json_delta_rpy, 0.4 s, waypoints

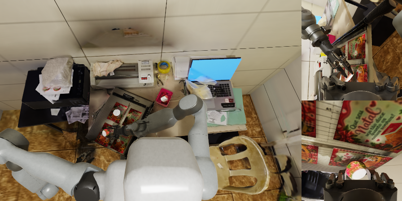R 303 285 72, 7 80 -59, -100 8 -1, 52. L 154 341 128, 62 -59 -52, -49 22 -84, 89. Camera 41 -11 1234, 40 -1 -92, -1 -100 1

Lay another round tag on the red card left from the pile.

{"right": {"position": {"x": -3.2, "y": 2.9, "z": -14.9}, "rotation": {"roll": 0.5, "pitch": 0.3, "yaw": -0.8}, "grip": 0.73}, "left": {"position": {"x": 0.2, "y": 0.1, "z": 0.0}, "rotation": {"roll": 0.0, "pitch": -0.1, "yaw": 0.0}, "grip": 1.00}}
